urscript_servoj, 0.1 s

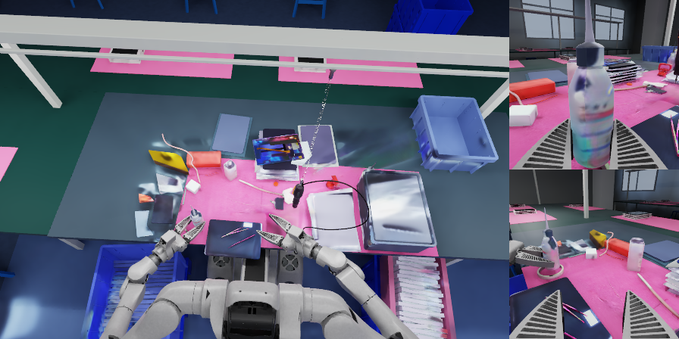R joints -137 -57 15 -145 37 -13 20, 344 -35 150, 51 78 -35, 84 -55 0, 79. L joints 140 40 -18 -107 -37 -22 -34, 378 271 65, 80 -56 -22, -57 -82 0, 51. Camera -104 -6 1400, 50 2 -87, 6 -100 1
servoj([-2.3998, -0.9892, 0.2678, -2.5223, 0.6497, -0.2310, 0.3555]) # right
rq_move(88) # right
servoj([2.4503, 0.7027, -0.3062, -1.8613, -0.6378, -0.3821, -0.5889]) # left
rq_move(146) # left

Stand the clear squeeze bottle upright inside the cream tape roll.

rq_move(84) # right
servoj([2.4298, 0.6984, -0.3096, -1.8108, -0.6550, -0.4102, -0.6242]) # left
rq_move(231) # left
